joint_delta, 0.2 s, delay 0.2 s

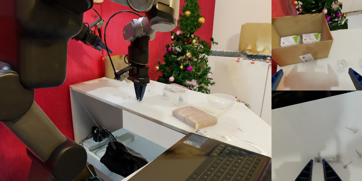R joints -75 -40 84 -87 105 -70 -9, 376 -87 18, 1 -1 -100, 21 98 0, 15. L joints -5 10 5 -137 -163 -79 -88, 441 214 184, 81 -13 -58, -16 -99 0, 101. Camera -386 -770 383, 70 65 -31, 68 -73 0

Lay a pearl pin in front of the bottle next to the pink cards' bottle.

R508504504507504509497485
